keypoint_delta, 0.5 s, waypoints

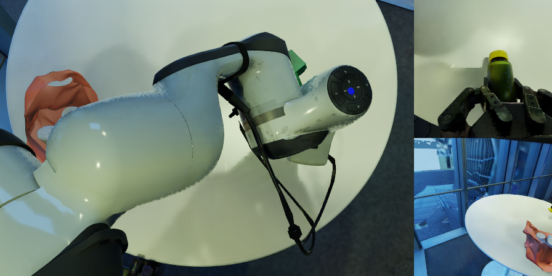R 151 932 274, -12 99 12, 76 1 65, 49. Camera 1025, 0 96 27, 100 0 0

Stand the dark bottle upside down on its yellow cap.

R447522561639468401578466349
